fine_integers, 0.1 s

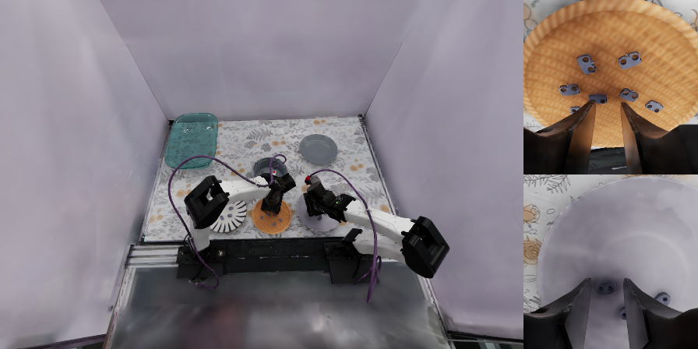R 181 -171 35, 51 17 -85, 29 -96 -2, 32. L 171 10 29, 15 -5 -99, -30 -95 1, 26. Camera -179 38 941, 51 1 -86, -2 -100 -2
18082,-17127,3536,-28928,-4226,-8316,3244,17109,1028,2866,30651,-4649,2423,2614

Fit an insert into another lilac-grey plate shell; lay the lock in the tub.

17722,-17105,2884,-29177,-4585,-7827,3262,16913,1711,2264,30904,-4543,2098,2603
